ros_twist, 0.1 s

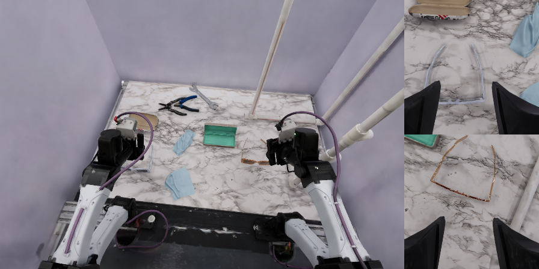R 255 -251 202, 73 23 -65, 36 -93 7, 57. L 233 295 200, 85 -3 -52, -5 -100 -1, 60. Camera -158 10 923, 54 3 -84, 9 -100 2

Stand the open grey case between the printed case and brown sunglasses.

right_twist: {linear: {x: -0.053, y: -0.042, z: 0.004}, angular: {x: 0.10, y: -0.28, z: -0.32}}
right_gripper: {position: 0.060}
left_twist: {linear: {x: 0.000, y: 0.000, z: 0.000}, angular: {x: 0.00, y: 0.00, z: 0.00}}
left_gripper: {position: 0.060}
